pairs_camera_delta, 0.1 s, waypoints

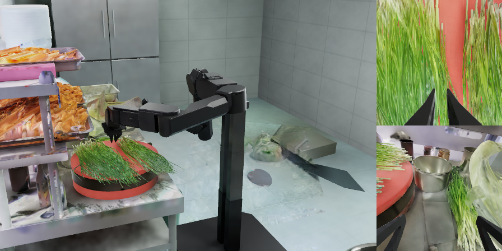R -301 -26 2190, -91 37 -16, -33 -46 83, 99. L -357 69 1845, -16 77 61, 90 -15 42, 16. Base. Camera 909, 0 -94 -34

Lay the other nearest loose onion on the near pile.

R: position x=-1 y=+0 z=+0 rotation rx=+0.3 ry=+0.5 rz=-0.5 | L: position x=-18 y=+21 z=-35 rotation rx=-0.4 ry=-1.5 rz=+0.2 grip=+2 | base forward=+0 left=+0 turn_left=+0.0
